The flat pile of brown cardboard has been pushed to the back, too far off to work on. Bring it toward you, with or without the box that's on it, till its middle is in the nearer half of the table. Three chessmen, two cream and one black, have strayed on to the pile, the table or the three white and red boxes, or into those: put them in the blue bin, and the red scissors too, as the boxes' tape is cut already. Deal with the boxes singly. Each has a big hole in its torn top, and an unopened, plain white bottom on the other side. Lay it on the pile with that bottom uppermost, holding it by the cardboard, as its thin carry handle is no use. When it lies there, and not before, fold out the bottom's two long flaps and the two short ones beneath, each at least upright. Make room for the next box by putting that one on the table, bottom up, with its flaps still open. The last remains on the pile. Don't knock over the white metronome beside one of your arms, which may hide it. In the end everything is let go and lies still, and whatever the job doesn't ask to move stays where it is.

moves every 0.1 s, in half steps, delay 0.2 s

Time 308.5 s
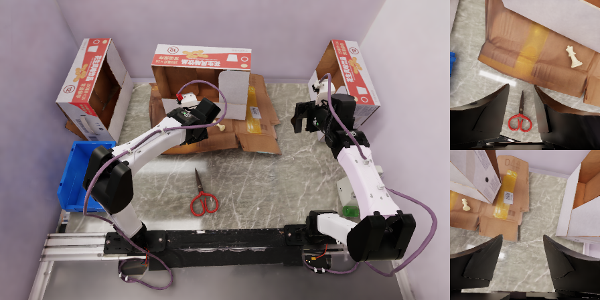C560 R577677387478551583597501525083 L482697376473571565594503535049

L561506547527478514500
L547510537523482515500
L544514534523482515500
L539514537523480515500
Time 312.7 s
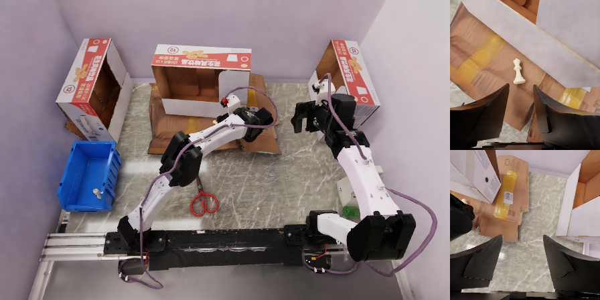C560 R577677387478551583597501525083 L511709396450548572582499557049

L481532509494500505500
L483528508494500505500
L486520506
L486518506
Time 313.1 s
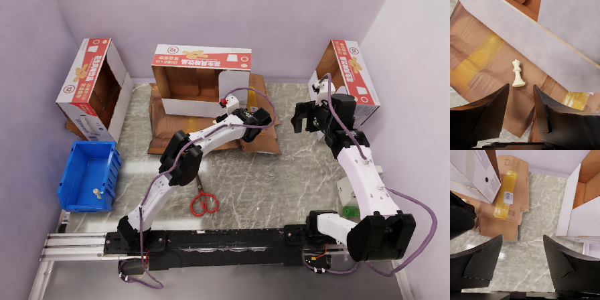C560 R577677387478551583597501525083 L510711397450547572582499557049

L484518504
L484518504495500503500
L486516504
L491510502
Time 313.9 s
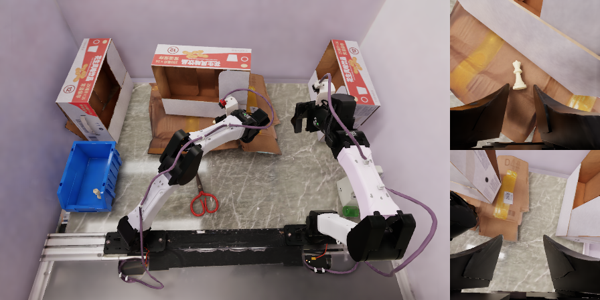C560 R577677387478551583597501525083 L509714398449547572582501557049

hold
hold
hold
hold
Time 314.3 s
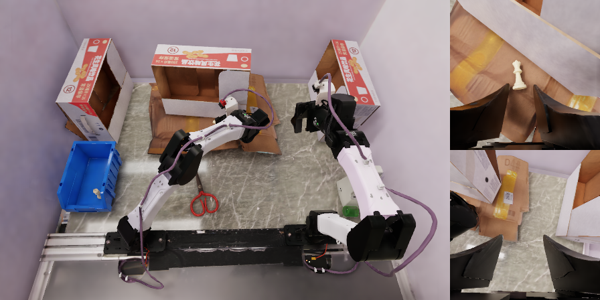C560 R577677387478551583597501525083 L509714398449547572582501557049

hold
hold
hold
hold
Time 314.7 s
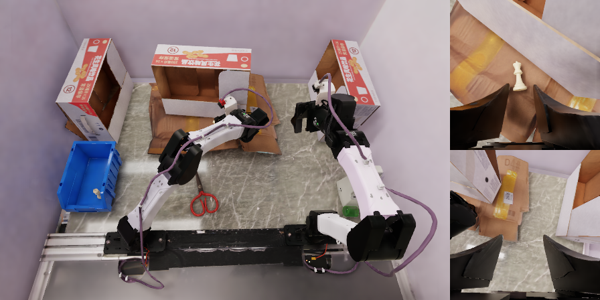C560 R577677387478551583597501525083 L509714398449548572582500557049

L502498499500500500460
L502498499500500500460
L501500496498500501462
L501502496499500502477
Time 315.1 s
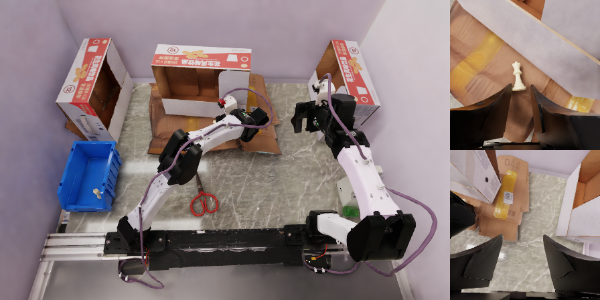C560 R577677387478551583597501525083 L509714398450548572582499558032

L502502499499500502477
L502500499500500500477
L504500499
L506500502
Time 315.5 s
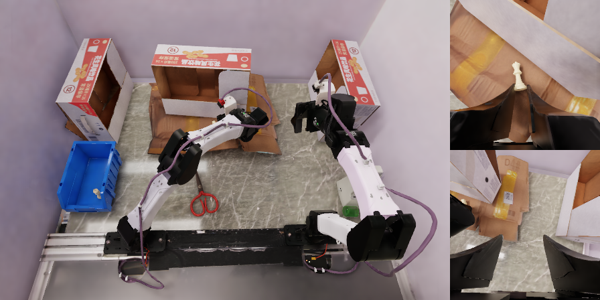C560 R577677387478551583597501525083 L508714398449548571582501558024

L506500502
L506500502
L508500502
L507500504
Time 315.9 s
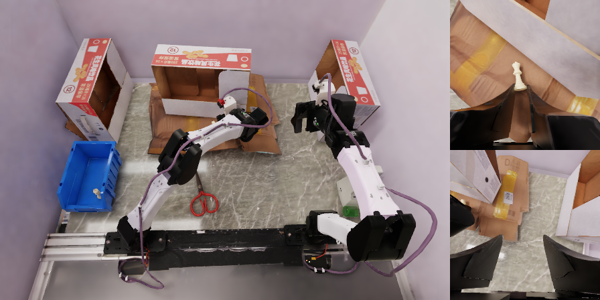C560 R577677387478551583597501525083 L508714398449549571582502558024

L507500504
L507502504
L505502504
L504502501
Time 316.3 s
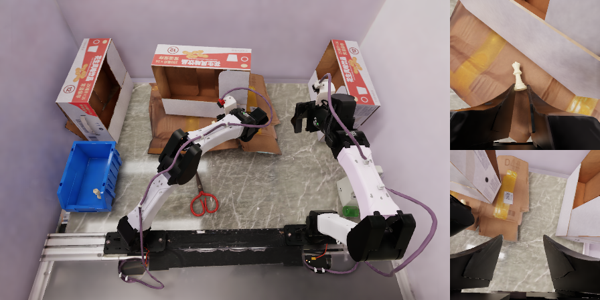C560 R577677387478551583597501525083 L508714398449549571582502558024

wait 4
L512466489
L519432477
L505410462498502499490
L485404445493506502490
L443430437484510506490
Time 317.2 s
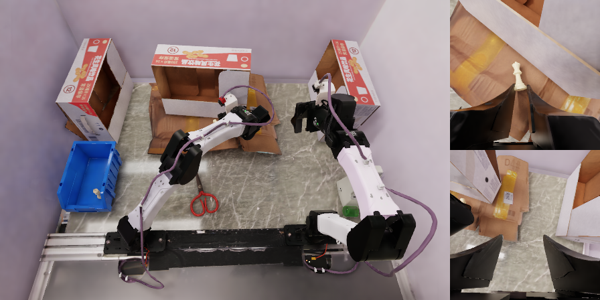C560 R577677387478551583597501525083 L510709398450549571581498558024

L415436442483512501490
L403438446482514497490
L431446471490510491490
L432456482491510489490
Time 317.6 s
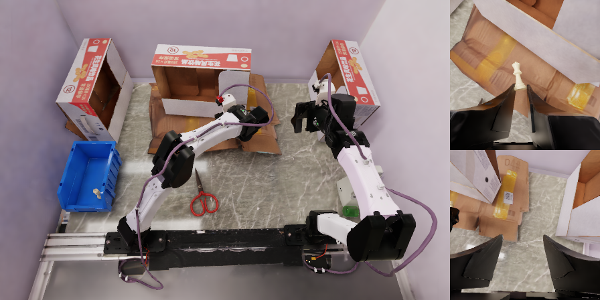C560 R577677387478551583597501525083 L504703389451553570583505555024

L431472480488514492490
L415482464483516495490
L435472474487514494490
L435462479490514491490
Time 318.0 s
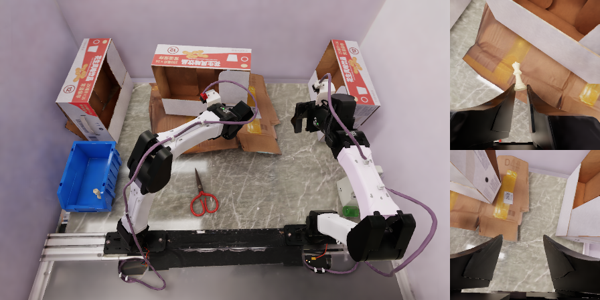C560 R577677387478551583597501525083 L493699385455558568585506552024

L435466474490516493490
L417478463483518495490
L432478469487516494490
L435474473488516492490
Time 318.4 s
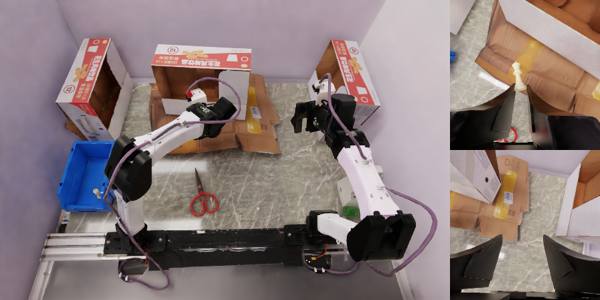C560 R577677387478551583597501525083 L483696381460564566588506548024

L434478468487518494490
L420484462483520495490
L434484468487516496490
L436480469487518494490
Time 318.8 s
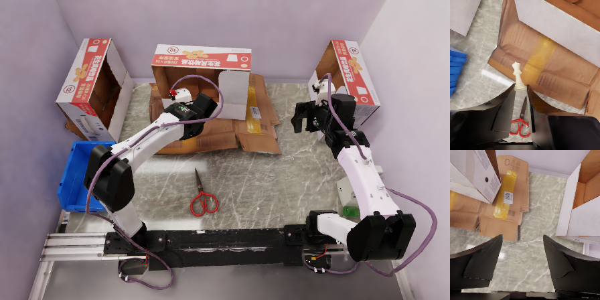C560 R577677387478551583597501525083 L472693377465569563590506544024

L437484467487520494490
L421490458483522495490
L435488464487518494490
L440484464487520494490
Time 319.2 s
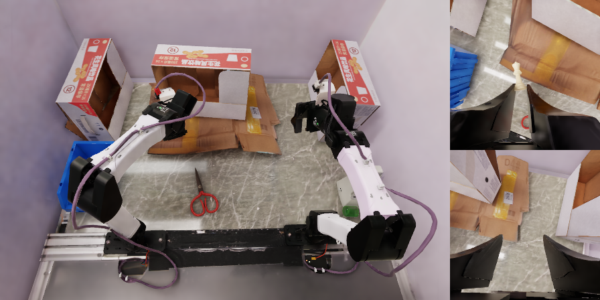C560 R577677387478551583597501525083 L461691373469574559592507539024

L439490459483522495490
L422496452478524496490
L438496457482520497490
L441496453483522495490
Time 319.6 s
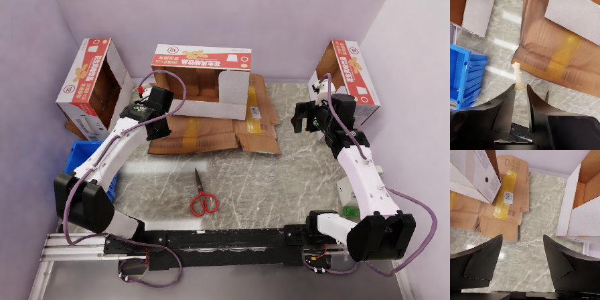C560 R577677387478551583597501525083 L450688370474578557593505536024

L443498452483526495490
L425498449479524492490
L442498456485522494490
L448496456485526494490
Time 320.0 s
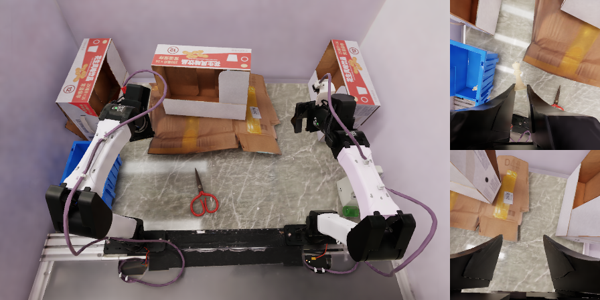C560 R577677387478551583597501525083 L439687366478583552595505531024

L450494456485528494490
L434490454484528491490
L447484461490522493490
L451480467492526491490
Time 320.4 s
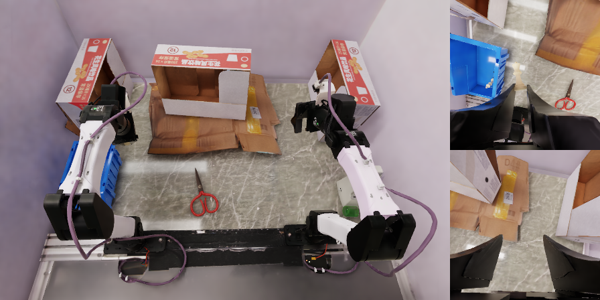C560 R577677387478551583597501525083 L428687360483588545596506526024

L451482469492528491490
L435486466488528490490
L448490472490524493490
L454494474490526491490
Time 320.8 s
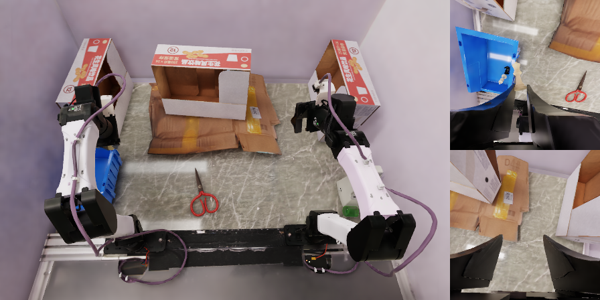C560 R577677387478551583597501525083 L417686355487591540598504522024

L452496471490528491490
L433496466489526488490
L450496473492522491490
L454504474492526491490
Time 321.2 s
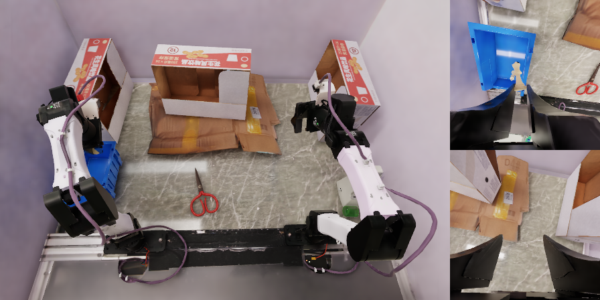C560 R577677387478551583597501525083 L406686351491594534599503516024

L456508472491528489490
L440510470491526489490
L451536475495520490490
L475560484498520493490
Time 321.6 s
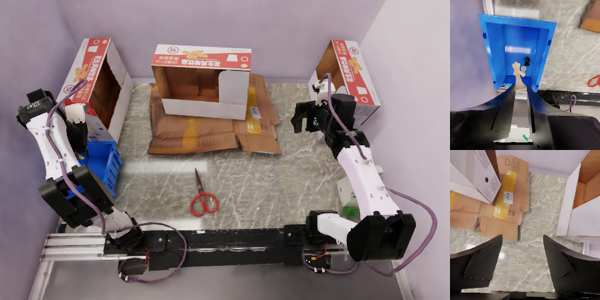C560 R577677387478551583597501525083 L395687346496596527599501510024

L500572494502518492490
L506588500504514493490
L503586505509510497490
L500580508511506499490
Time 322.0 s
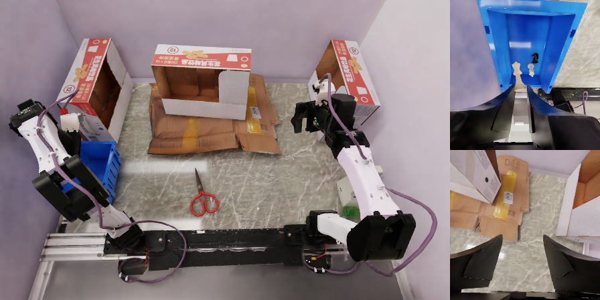C560 R577677387478551583597501525083 L390696343500598521600498505024

L499558510513506500490
L498546514513506500490
L499540512513506500490
L504542507509504497490
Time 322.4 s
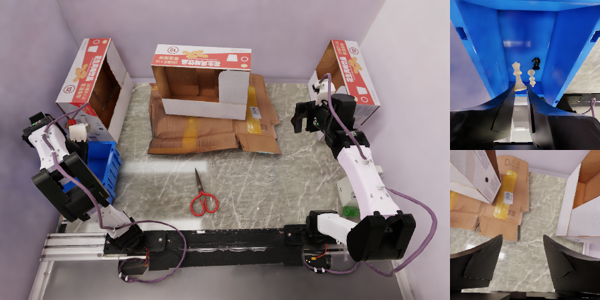C560 R577677387478551583597501525083 L390708342501598521600498504024

L507534504507504496490
L505530504507504496490
L507528504507504496490
L508528500506504493490
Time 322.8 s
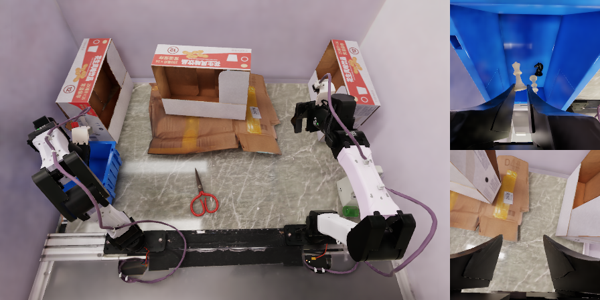C560 R577677387478551583597501525083 L389713343500597523600500503024

L509528498504504493490
L510528501504504493490
L511528499504504493490
L511524497504504493490
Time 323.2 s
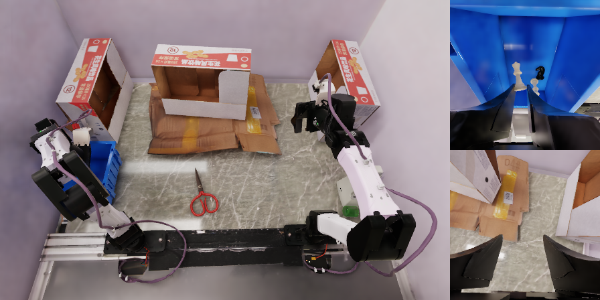C560 R577677387478551583597501525083 L389715343499597523600500503024

L511516497504504493490
L511512499506504493490
L511510497504504493514
L513510498504504493512
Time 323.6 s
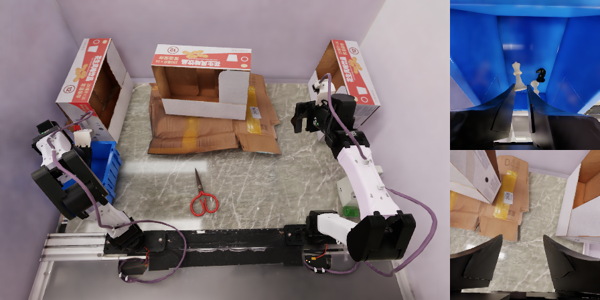C560 R577677387478551583597501525083 L389718343499597523600500503024

L514510496504504493511
L514508496504504493500
L509502498504504495500
L504496501
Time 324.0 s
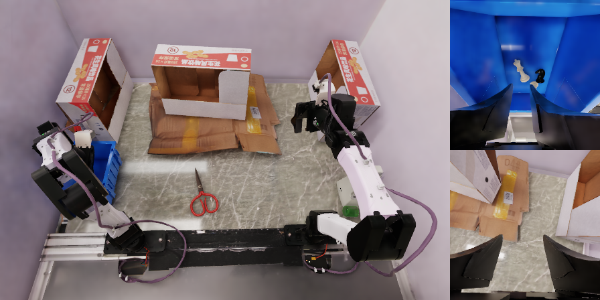C560 R577677387478551583597501525083 L390719343501597524600498503035

L501494502
L499494502
L500494500
L498496499
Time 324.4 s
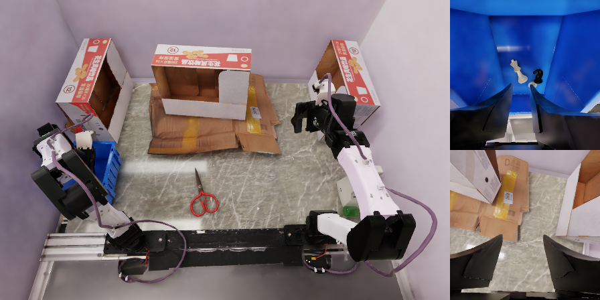C560 R577677387478551583597501525083 L390719343504597525600496501035

L498496499
L498496499
L498496499
hold
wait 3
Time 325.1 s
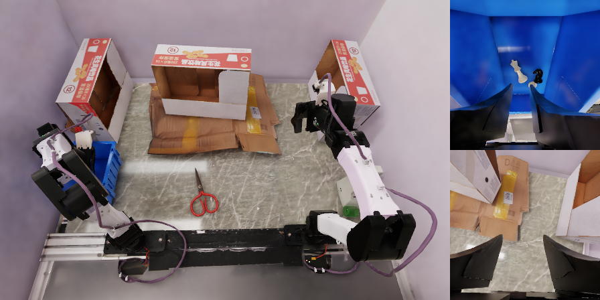C560 R577677387478551583597501525083 L390719343503597526600496501035

L500450500
L500402500
L508364500501498502511
L518348497503498503511
L558392480504496499508
L588438470504494495500
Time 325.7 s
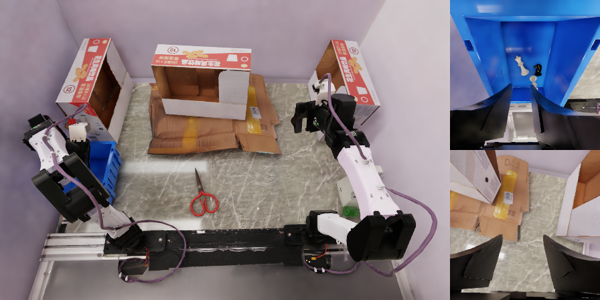C560 R577677387478551583597501525083 L389706345501596528600499501042

L607470469506494493500
L588490478502494492500
L584500483505492491500
L583508487507490492500
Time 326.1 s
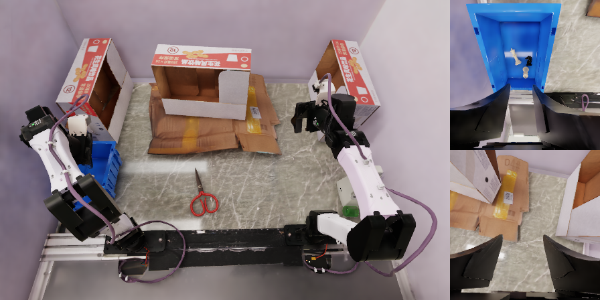C560 R577677387478551583597501525083 L399693341497594534600502502046

L596512485511490493500
L578504492511490497500
L572504496513488500500
L570512498513486500500
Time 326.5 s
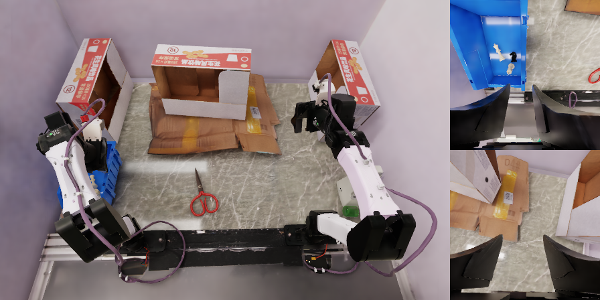C560 R577677387478551583597501525083 L412693337499592538600500503046

L581522493513486500500
L562516495510484501500
L559514497513482504500
L559518499512478503500
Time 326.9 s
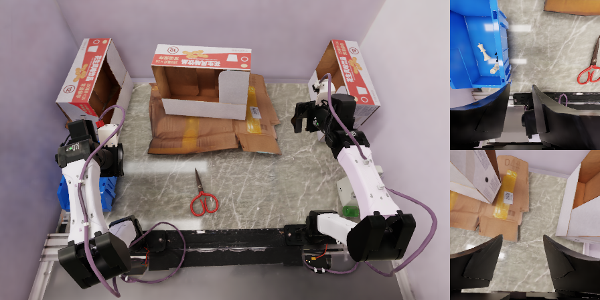C560 R577677387478551583597501525083 L425694334499589545600499503046

L573526494513480504500
L557518498514480502500
L552518501516474503500
L553520503515472505500
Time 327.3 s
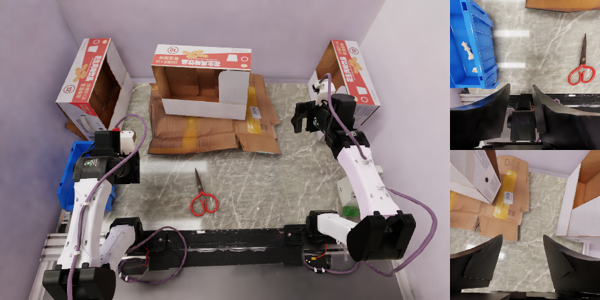C560 R577677387478551583597501525083 L437696331499587550600499503046

L568524501517474505500
L553522505515474505500
L548520508520468504500
L552522509522466504500
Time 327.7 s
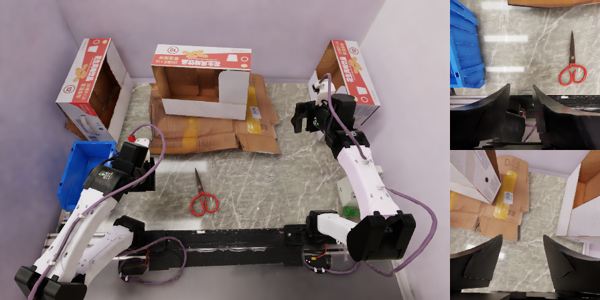C560 R577677387478551583597501525083 L449699328499584555600500503046

L570526504524470505500
L554524508522472504500
L550522508524468505500
L552522509528468504500
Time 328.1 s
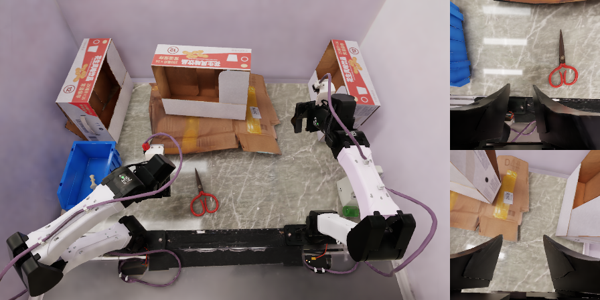C560 R577677387478551583597501525083 L460702326496581559600500506046

L570524502530474505500
L557516504528478504500
L556514508529478502500
L564506510532478499500
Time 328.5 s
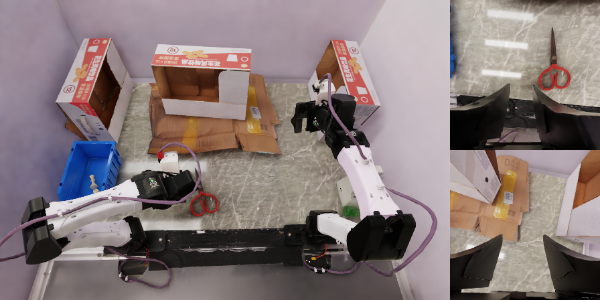C560 R577677387478551583597501525083 L469708324489577563599503513046

L579502507534482498500
L573500507532486499500
L562500510530486496500
L551496511528488496500
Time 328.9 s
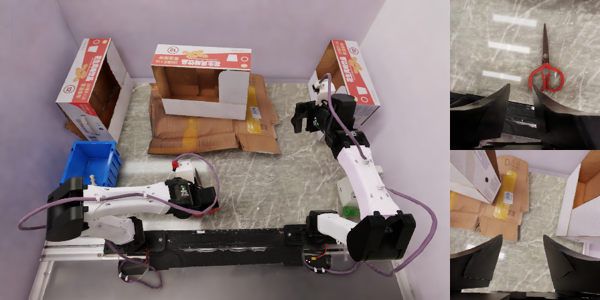C560 R577677387478551583597501525083 L479713322483573567598505520046

L547494510527492500500
L543494509525494501500
L535494508522496502500
L526490510522496504500
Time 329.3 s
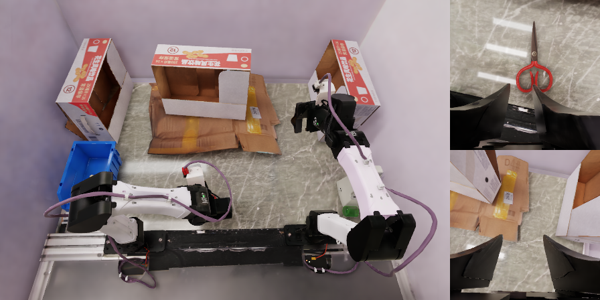C560 R577677387478551583597501525083 L487715321481569570597501525046

L522490509520498504500
L522490509519500506500
L521490508519502506500
L521492508519502508500
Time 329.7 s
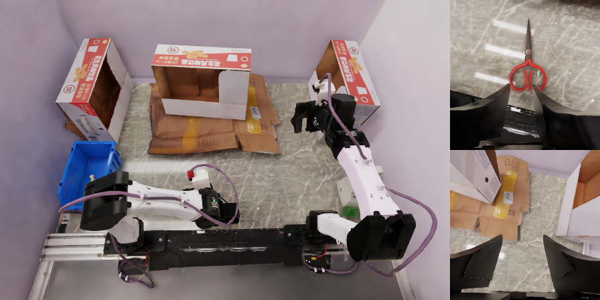C560 R577677387478551583597501525083 L491716321479566572596500528046

L516490509517502507500
L512488510517502507500
L507486511515502506500
L505486510515504506500
